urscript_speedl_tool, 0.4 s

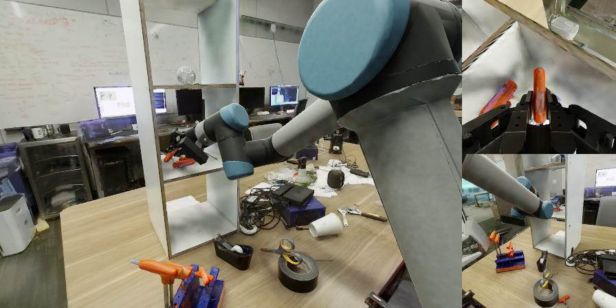R -193 215 740, -72 46 51, -63 -74 -22, 16. Camera 613, 0 30 96, 100 1 0

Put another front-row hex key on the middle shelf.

speedl(in_tool([0.011, -0.023, 0.026, -0.09, -0.06, -0.21]), a=5)
rq_move(255)
